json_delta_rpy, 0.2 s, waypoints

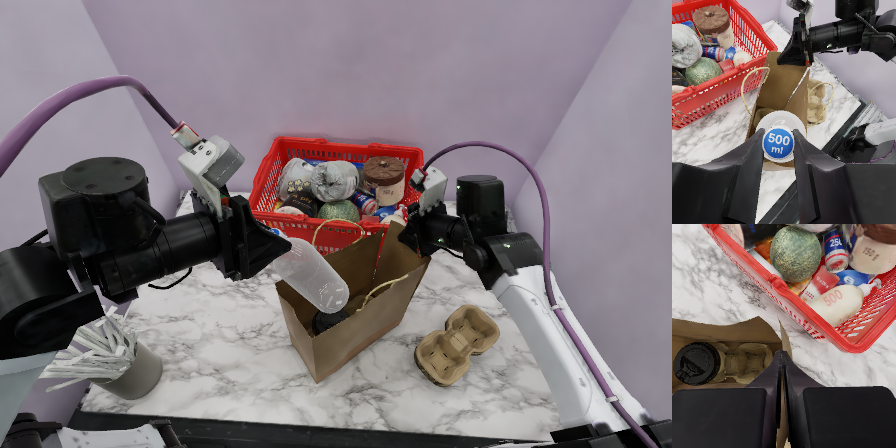R 387 -144 299, 64 58 -50, 65 -76 -6, 2. L 226 68 482, 64 -72 -27, -68 -69 24, 27. Camera -42 -24 833, 64 3 -76, 5 -100 1

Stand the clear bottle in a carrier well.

{"right": {"position": {"x": 0.2, "y": 0.0, "z": 0.1}, "rotation": {"roll": 0.0, "pitch": 0.0, "yaw": -0.1}, "grip": 0.00}, "left": {"position": {"x": 14.7, "y": -40.7, "z": -26.8}, "rotation": {"roll": 10.2, "pitch": -5.7, "yaw": -4.5}, "grip": 0.00}}
